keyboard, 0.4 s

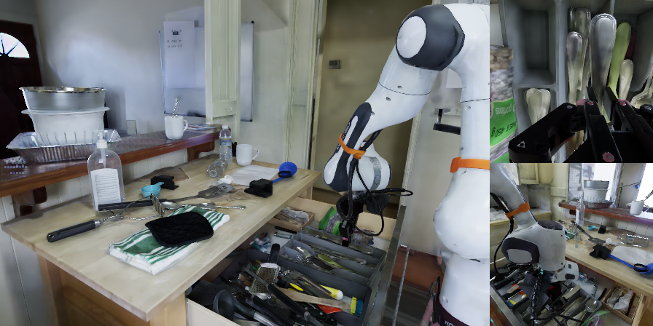R 348 523 881, -1 100 0, -59 -1 -81, 16. Camera 430, 0 28 96, 100 -1 0

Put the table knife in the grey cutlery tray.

> f23 s1 x12
